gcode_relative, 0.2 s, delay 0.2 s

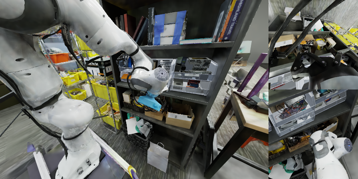R 454 -162 396, 43 39 -81, -23 92 32, 88. Camera -49 -402 790, 71 52 -47, 56 -83 -6

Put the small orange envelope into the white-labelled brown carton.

G91 G1 X20.4 Y-4.1 Z-18.1 A-1.7 B-2.3 C-2.6 S88.0
